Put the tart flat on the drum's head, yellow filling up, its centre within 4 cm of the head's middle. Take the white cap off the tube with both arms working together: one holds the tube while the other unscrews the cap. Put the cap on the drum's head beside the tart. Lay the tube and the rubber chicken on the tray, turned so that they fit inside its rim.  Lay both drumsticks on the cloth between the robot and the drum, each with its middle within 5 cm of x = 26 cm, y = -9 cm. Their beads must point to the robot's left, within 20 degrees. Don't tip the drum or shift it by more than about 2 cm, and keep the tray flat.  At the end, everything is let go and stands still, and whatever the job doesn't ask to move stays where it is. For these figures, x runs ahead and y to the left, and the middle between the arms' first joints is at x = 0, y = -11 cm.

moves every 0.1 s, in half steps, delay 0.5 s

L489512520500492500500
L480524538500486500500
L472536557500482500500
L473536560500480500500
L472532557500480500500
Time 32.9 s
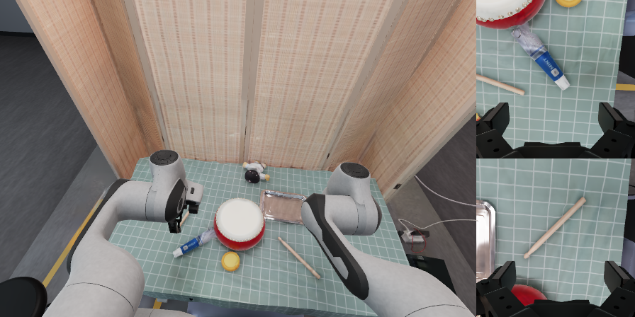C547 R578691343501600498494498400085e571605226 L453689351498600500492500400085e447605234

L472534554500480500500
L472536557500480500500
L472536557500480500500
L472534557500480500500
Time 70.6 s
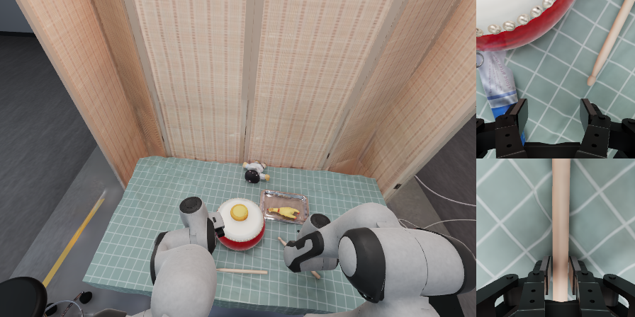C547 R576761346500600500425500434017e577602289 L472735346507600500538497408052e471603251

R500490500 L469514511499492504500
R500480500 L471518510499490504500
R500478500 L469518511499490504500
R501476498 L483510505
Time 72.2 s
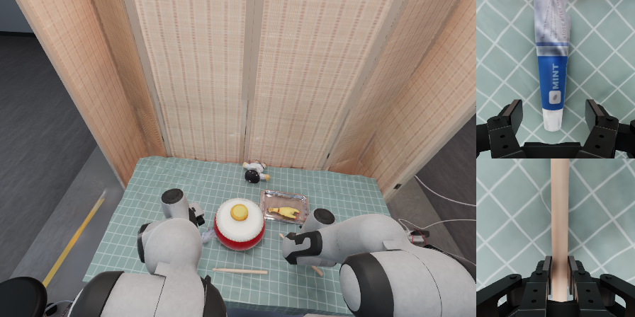C547 R576751346500600500425500434015e572599276 L451738354500600500556500417060e470601266

hold
R496490479498494499490 L499524502
R489482459498488499490 L498546503
R471478446501484498490 L496568505
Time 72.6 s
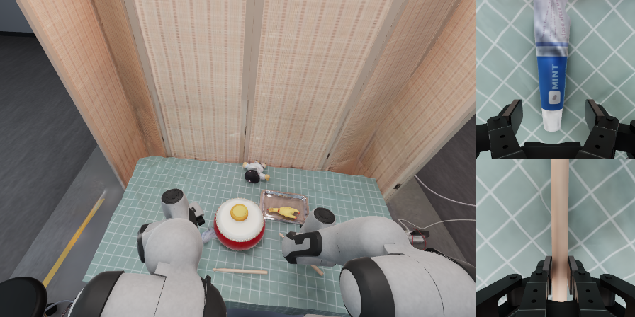C547 R576750346500600500425500434015e572599275 L451738354500600500557500418060e470601266

R456482450503482500490 L495568506
R447490458500480500490 L498564506
R446492462499480502490 L499564504
R444492468500482500490 L499552504
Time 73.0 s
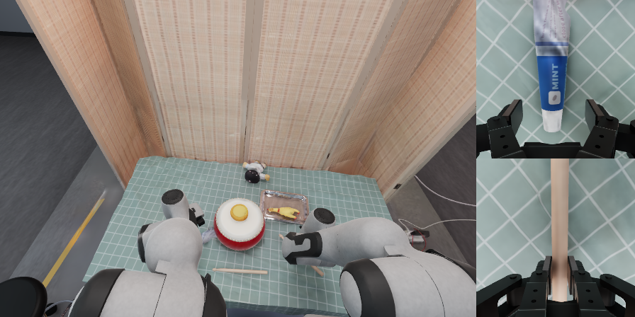C547 R575750343500600499427500432015e571599272 L451741354500600500556500417060e468600269

R441494468502482501490 L500544503e399526560
R439496467503480500490e387536413 L503532502e436520542
R432498464503478500490e418534417 L504520501e469514526
R425500463501478498490e458526434 L499504504500500500460
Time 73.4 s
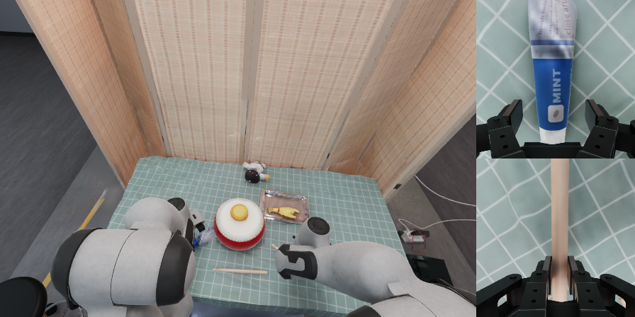C547 R566747334500600500437500422015e566598258 L450753354500600500556500417060e453600286

R433500472500482500490 L502502501500502500460
R439504480499484502490 L503502500500500500460
R440504483500482500490 L501502498500500500460
R434504483501482498490 L503502500500500500462
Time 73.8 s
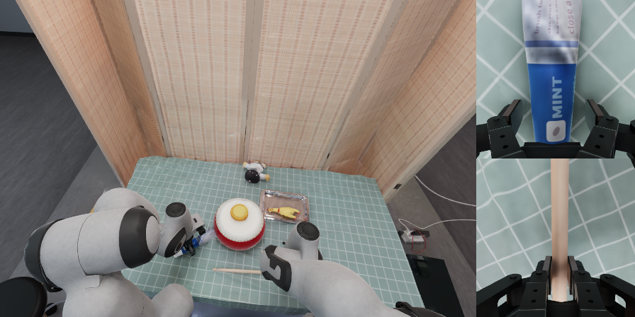C547 R555745328500600500448500415015e555601247 L450760354500600500557500418060e437603295

R435506482501482498490 L501502498500500500468
R437510486500482500490 L501502498500500500468
R436510490500482500490 L501502498500500500468
R435512495500482500490e487496536 L492500497
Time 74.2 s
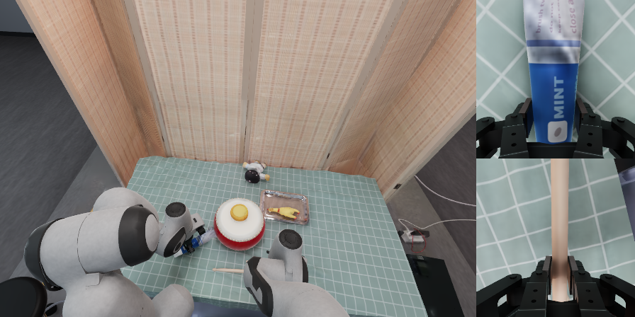C547 R541746322500600500461500408015e551604239 L450761355500600500556500417035e437604296

R434514496500482500490 L482496494
R438522504500482500490 L467492490
R441526510500482500490 L460488489
R466518511500492500490 L478490495
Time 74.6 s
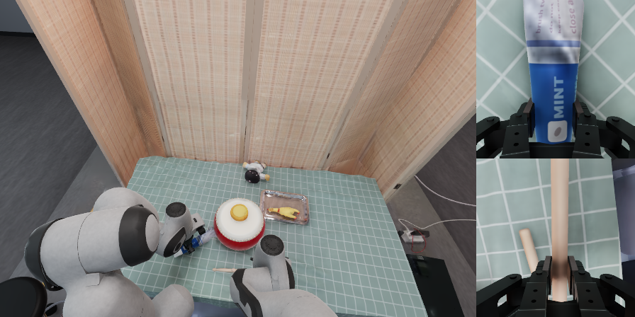C547 R528747319500600500475500403015e552603241 L450761355500600500556500417032e437603296

R480522515500494500490 L482486496
R488530518502490497490 L485480496
R478532518500490500490 L477478494
R484524518e461514523 L488478496
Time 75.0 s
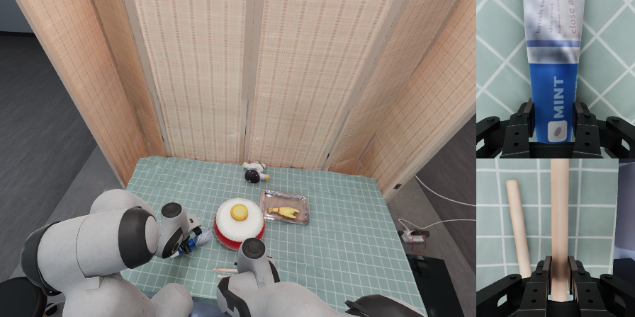C547 R514750318500600500489500401015e549602250 L445760353500600500556500417032e437603294

R489522507e457516499 L502478501
R496518499 L499476502
R498510499 L500480500
R500506503 L497484500
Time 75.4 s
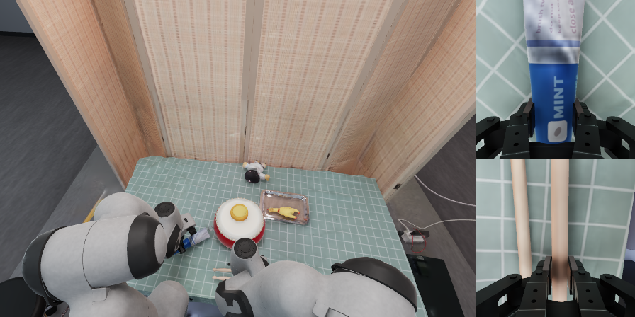C547 R510755320500600500494500400015e547602262 L441757352500600500556500417032e443601290

R500508503 L497486500
R499510502 L499484502
R500506503 L500488503
R500504503 L500494503
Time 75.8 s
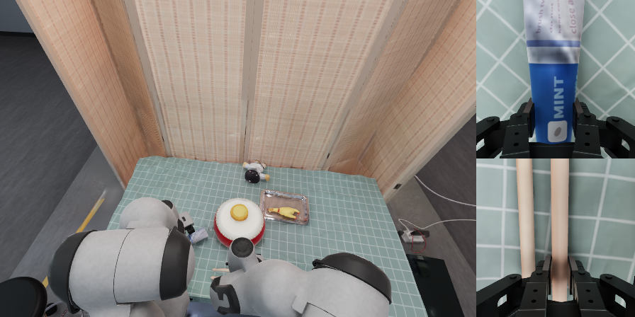C547 R508758321501600500496500400015e541604265 L440752352499600500556500417032e456600285

hold
R500502500502500501514
R500502503502500501512 Le509502502
R502504501500500500512e491504495 Le509502502
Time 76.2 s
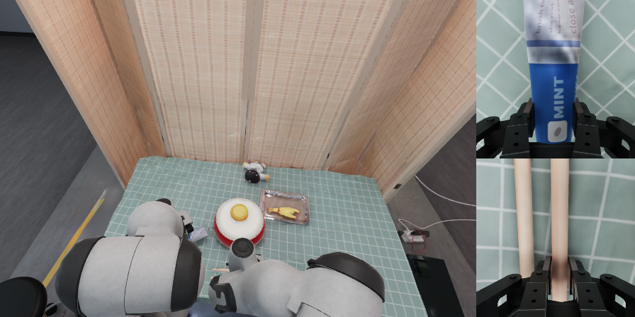C547 R509760322500600500496500400015e540605265 L439750352500600500556500417032e460600282

R502502501500500500505e492504494
hold
hold
hold
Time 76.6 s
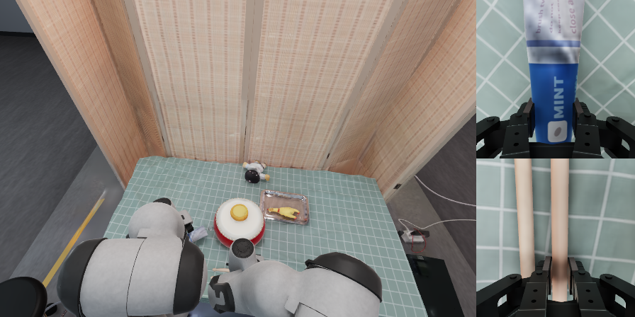C547 R508760322500600500496500400019e539605265 L439749352500600500556500417032e461600281

hold
hold
hold
hold
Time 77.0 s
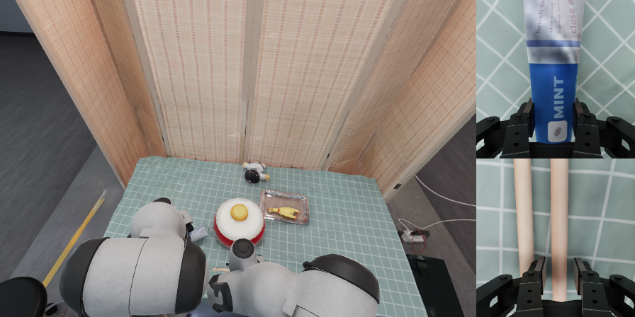C547 R508760322500600500496500400027e538606264 L439749352500600500556500417032e462600281

R500474500 L506482502499486494490
R500450500 L512464507499472492490
R502430501498502506500 L518458512499472492490
R510426510498504509500e554482428 L521468512499476492490
R511414521501506511500e528496381 L518478509497476490490
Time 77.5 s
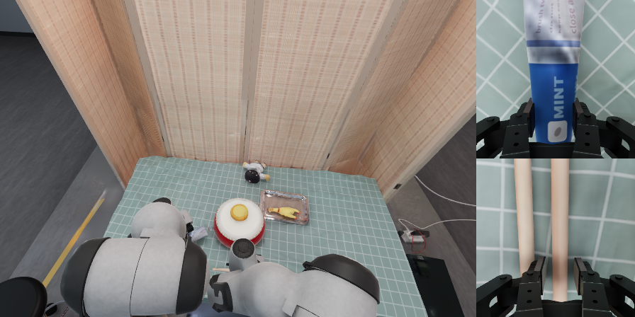C547 R509760322500600500496500400028e539605264 L439749352500600500556500417032e463600280

R502422514500504513500e520500388 L508484509499486494490
R498414522499504517505e525504397 L513482510498488496490
R503420528498502519505e524506422 L517482508498480493490
R514432534498502516500 L521478512497478490490
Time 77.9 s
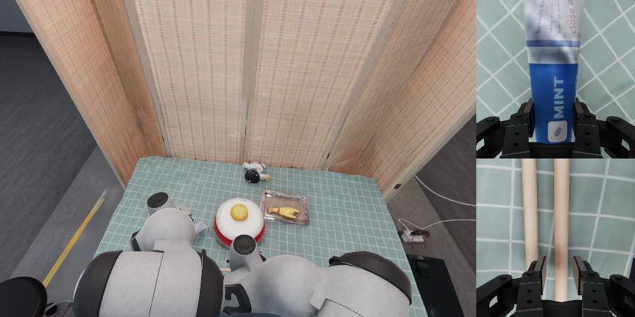C547 R509753323499600501496500400028e548602263 L442743354504600500570497428032e469601275

R511462521498502509500 L514482511499486494490
R507460523498502509500 L520482511498482493490
R508452529500504510500 L525476517496472492490
R509456527500504510500 L523478516498478493490
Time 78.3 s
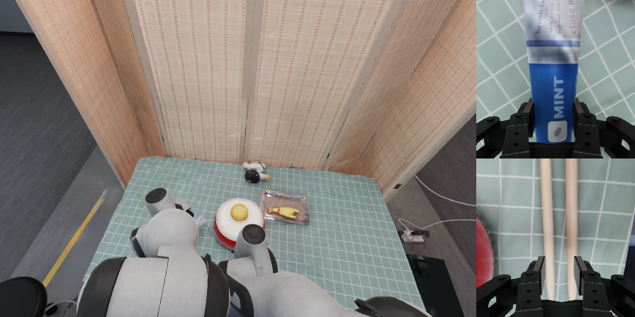C547 R510739327492600502493501400031e551602247 L444740355509600499578492438032e471601273

R510458526498502509500 L523476516496478492490
R510458529497502510500 L529478515493470489490
R516442544499504514505 L534468525492466488490
R516442544499504514505 L534466527493466489490
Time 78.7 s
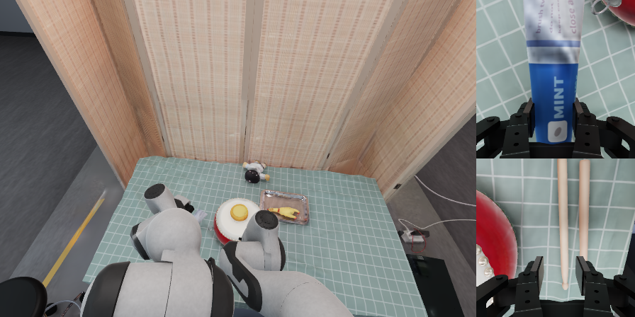C547 R513730334484599501491500400033e553603240 L448736358514599499586487451032e473601272

R515448540498502512505 L535470523492466488490
R512446540498502512500 L535472523492466488490
R515446545498504512500 L536472526489466488490
R514450544498504512500 L533472526489466488490
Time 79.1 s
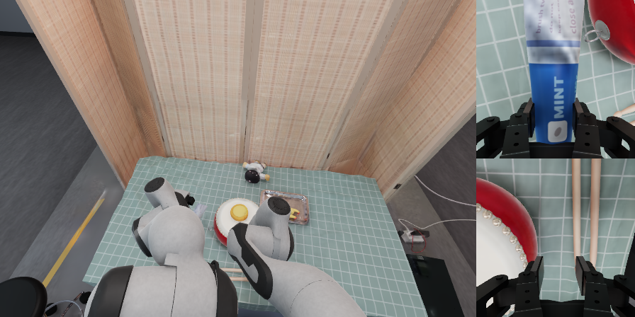C547 R515720341477597502488499401033e554603238 L454731361521598499593480470032e475602270

R512450546497502510500 L536474526489466488490
R512448546497502513500 L534472527489466488490
R513448548497502513500 L536474526486468489490
R514452547497502513500 L536474526486468489490
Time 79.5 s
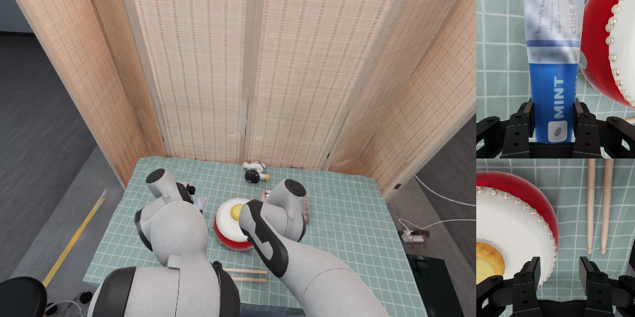C547 R518708350468595502485498401039e555603240 L461725366529596499596471496032e476602270

R510452549497502513506 L536474529486468489490
R511452550497502513506 L537476527486468489490
R511452550498504512506 L537474527484468488490
R511452550497504510500 L534474527484468488490
